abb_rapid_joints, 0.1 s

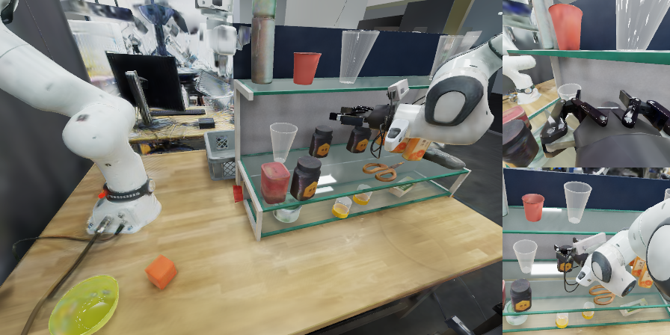R joints -20 24 22 -120 139 131 15, 728 115 338, 85 52 -11, 52 -85 0, 89. Camera 180 577 537, 80 -25 -55, -28 -96 3
MoveAbsJ [-19.6,23.6,21.6,-120.2,139.3,131.2,15.4], vmax, fine, tool0;
g_MoveTo 88.8;

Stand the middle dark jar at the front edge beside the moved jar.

MoveAbsJ [-22.1,24.4,19.7,-124.6,138.4,124.2,13.5], vmax, fine, tool0;
